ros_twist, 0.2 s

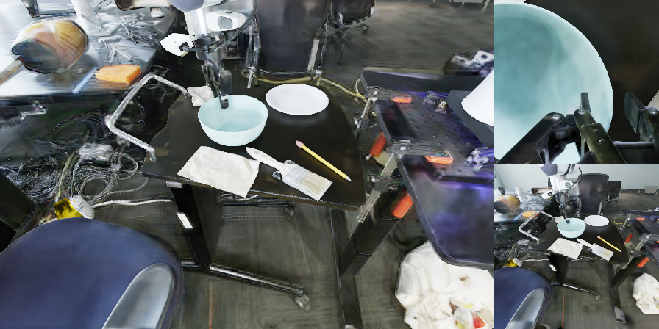R 587 -105 52, -13 14 -98, 58 -79 -19, 40. Camera 439 463 386, 10 -71 -70, -99 -13 -1

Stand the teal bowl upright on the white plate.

twist: {linear: {x: 0.002, y: 0.001, z: 0.004}, angular: {x: -0.01, y: 0.01, z: -0.02}}
gripper: {position: 0.000}
